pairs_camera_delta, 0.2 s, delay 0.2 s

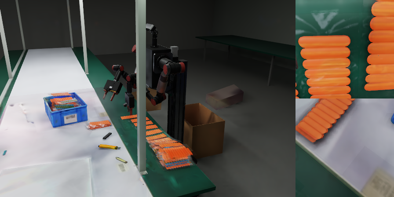R -334 0 2176, -35 89 -28, -85 -18 49, 70. L -149 114 2171, 0 94 34, -32 -32 89, 70. Base. Head 0 48. Camera 925, 0 -94 -34

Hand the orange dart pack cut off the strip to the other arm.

R: position x=+0 y=+0 z=+0 rotation rx=+0.1 ry=+0.0 rz=+0.0 | L: position x=+0 y=+0 z=+0 grip=+1 | base forward=-3 left=-19 turn_left=-0.1 | head pan=+0.0 tilt=-0.1
